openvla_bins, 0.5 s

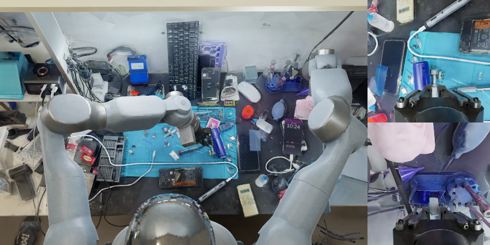R 452 -197 1377, -2 -7 100, -100 2 -2, 18. L 99 85 1288, 42 41 81, -90 30 31, 12. Camera 1269, 1 -38 -93

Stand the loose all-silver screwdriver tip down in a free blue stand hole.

128 130 133 128 128 128 8 130 132 135 129 126 125 25
